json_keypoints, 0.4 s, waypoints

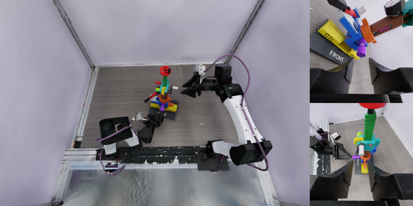R 268 -122 329, 25 94 -25, 97 -25 1, 39. L 223 4 119, 96 -27 -1, -12 -47 87, 42. Camera -164 11 956, 49 2 -87, -1 -100 -3
{"right": {"points": [238.2, -234.6, 358.7, 239.2, -114.8, 328.3, 296.4, -129.6, 329.1]}, "left": {"points": [107.1, 35.5, 119.8, 219.0, -11.1, 145.6, 226.6, 18.1, 92.0]}}

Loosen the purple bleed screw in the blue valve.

{"done": true}
